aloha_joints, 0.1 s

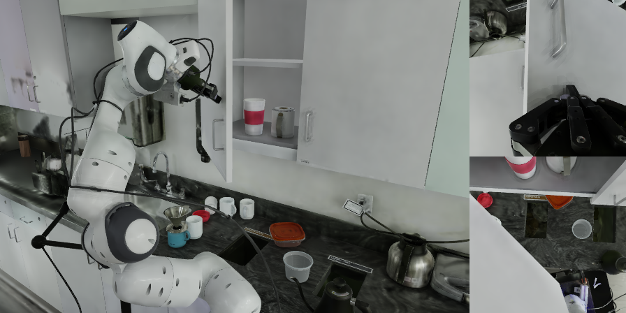R joints -37 -61 27 -98 8 95 22, 300 122 721, 70 -41 -58, 52 86 3, 0. Camera -708 -267 887, 90 30 -31, 31 -95 0
[-0.648, -1.068, 0.465, -1.711, 0.136, 1.659, 0.382, 0.00]

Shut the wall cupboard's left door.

[-0.627, -1.085, 0.425, -1.863, 0.121, 1.821, 0.307, 0.00]
